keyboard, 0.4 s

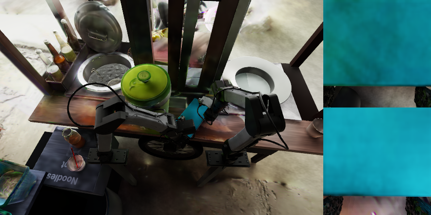R 258 833 487, -13 99 10, 62 0 78, 65. L 65 832 345, 19 96 20, 79 -2 -62, 81. Camera 855, -2 83 55, 100 3 0

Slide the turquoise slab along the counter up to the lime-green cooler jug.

R> a17 w29 q8 j1 x1 L> d7 w4 q8 x1
